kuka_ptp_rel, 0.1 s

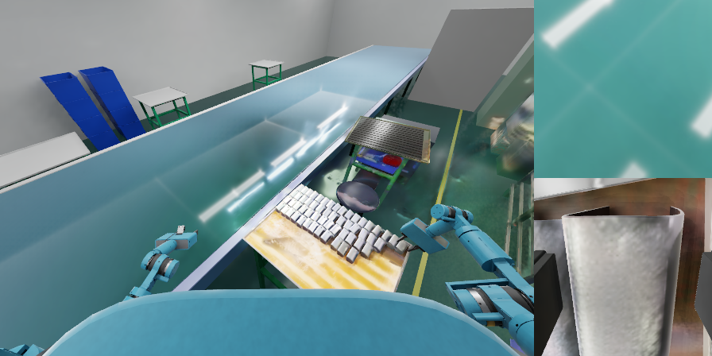R joints 131 -65 75 40 39 -73 -142, 489 -652 39, 15 14 -98, -76 -62 -21, 49. L joints -80 -90 105 -101 18 46 -22, 534 417 96, 74 1 -68, 1 -100 0, 72. Torso joints 432. Base. Camera 58 0 905, 73 2 -68, 0 -100 -3

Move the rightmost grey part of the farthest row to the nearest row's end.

R: PTP_REL {A1 0.01, A2 -0.02, A3 0.00, A4 -0.09, A5 0.00, A6 0.04, A7 -0.03}
R: GRIP(47.9)
